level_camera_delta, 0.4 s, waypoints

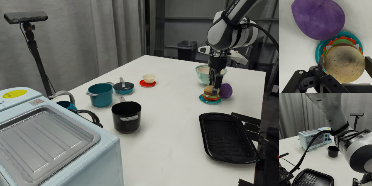R 333 394 778, 0 100 -2, -14 -2 -99, 71. Camera 445, -1 45 89, 100 3 0

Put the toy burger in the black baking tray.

R499507506502500499501
